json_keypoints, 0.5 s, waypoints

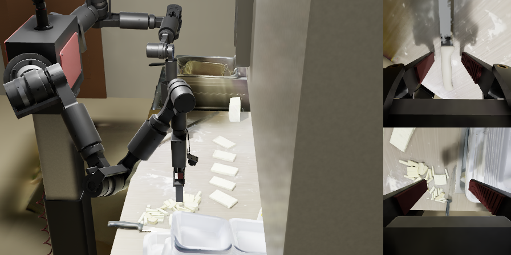R 441 -431 143, 1 2 -100, 1 -100 -2, 86. L 368 170 28, 0 0 -100, 76 -65 0, 60. Camera 537 -1775 1111, -4 88 -48, 100 5 0
{"right": {"points": [440.0, -433.2, 263.3, 440.7, -378.6, 144.2, 441.6, -484.2, 142.5]}, "left": {"points": [367.7, 169.9, 147.8, 398.5, 143.7, 27.9, 337.3, 195.6, 27.8]}}

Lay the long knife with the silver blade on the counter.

{"right": {"points": [440.0, -433.5, 263.3, 440.7, -378.8, 144.2, 441.6, -484.3, 142.5]}, "left": {"points": [367.3, 170.8, 137.6, 382.7, 158.3, 17.6, 352.4, 183.5, 17.5]}}
